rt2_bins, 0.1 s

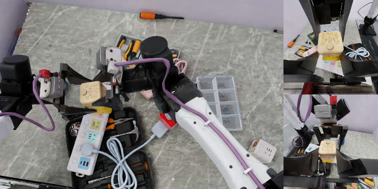R 317 142 248, -24 96 -18, 97 24 -3, 58. L 319 164 191, 20 -97 -13, -98 -20 -3, 77. Camera 157 -3 787, 30 5 -95, 15 -99 0

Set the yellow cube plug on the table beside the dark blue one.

0 128 128 128 128 128 128 128 128 128 128 128 127 127 29
